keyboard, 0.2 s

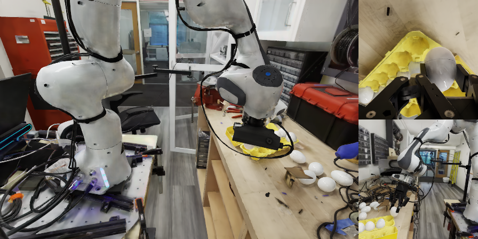R 293 375 591, 22 85 48, -91 1 41, 44. Camera 467, 1 44 90, 100 -2 0

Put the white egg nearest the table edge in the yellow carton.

> f1 w9 i3 l1 x13
